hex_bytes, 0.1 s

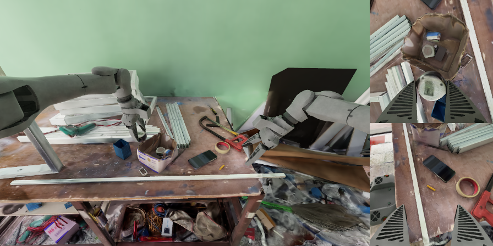R 307 526 538, -46 88 10, 22 0 98, 119. L -234 487 638, 5 97 23, -23 23 -94, 72. Base. Camera 655, 1 54 84, 100 -1 0

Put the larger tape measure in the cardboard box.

8008008008008008000228DB8168047D184A722BC9800800800
